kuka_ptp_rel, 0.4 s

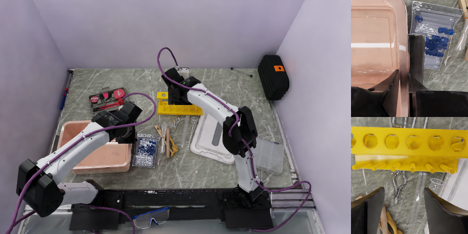R joints 38 121 108 -49 24 34, 420 -39 138, 59 -5 -81, -4 -100 4, 56. L joints -36 73 60 -57 -15 -35, 218 176 149, 42 1 -91, 4 -100 1, 13. Camera -166 9 965, 52 -3 -86, -2 -100 2

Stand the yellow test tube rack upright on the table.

R: PTP_REL {A1 -0.04, A2 3.20, A3 -3.22, A4 6.96, A5 3.03, A6 0.46}
R: GRIP(55.2)
L: PTP_REL {A1 0.25, A2 0.14, A3 4.08, A4 -4.02, A5 0.55, A6 0.03}
L: GRIP(39.8)
